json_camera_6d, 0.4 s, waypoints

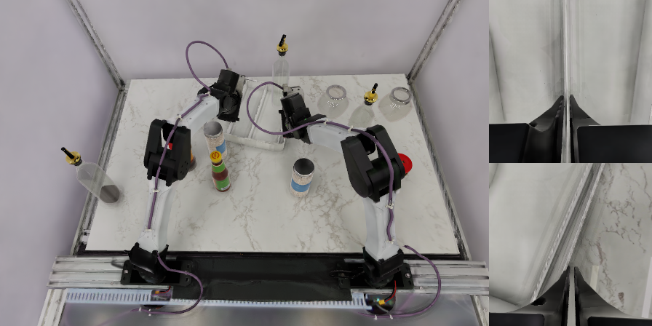R 155 -117 1109, -5 -25 97, 99 -12 2, 0. L -43 -161 1152, 19 -5 98, 96 22 -18, 2. Camera 949, -5 -50 -87
{"right": {"position": [0.155, -0.117, 1.109], "rotation": [-0.108, -0.960, -0.258, 0.993, -0.118, 0.022], "gripper": 0.000}, "left": {"position": [-0.043, -0.161, 1.152], "rotation": [0.209, -0.974, -0.093, 0.959, 0.222, -0.177], "gripper": 0.002}}

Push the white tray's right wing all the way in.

{"right": {"position": [0.119, -0.121, 1.109], "rotation": [-0.083, -0.954, -0.288, 0.987, -0.119, 0.107], "gripper": 0.000}, "left": {"position": [-0.039, -0.160, 1.151], "rotation": [0.214, -0.972, -0.095, 0.957, 0.228, -0.178], "gripper": 0.000}}
